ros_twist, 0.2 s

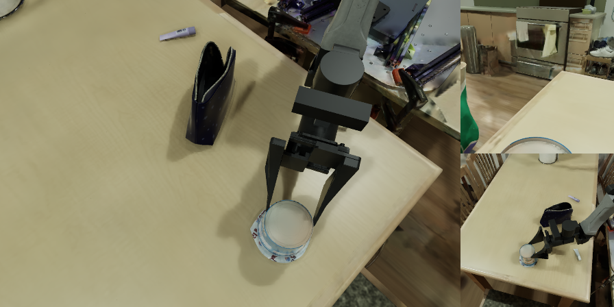R 507 283 82, 87 49 -7, 49 -87 0, 66. Camera 656 320 542, -28 -34 -90, -75 66 -2

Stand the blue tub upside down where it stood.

twist: {linear: {x: 0.000, y: 0.003, z: -0.030}, angular: {x: 0.00, y: 0.00, z: 0.00}}
gripper: {position: 0.059}
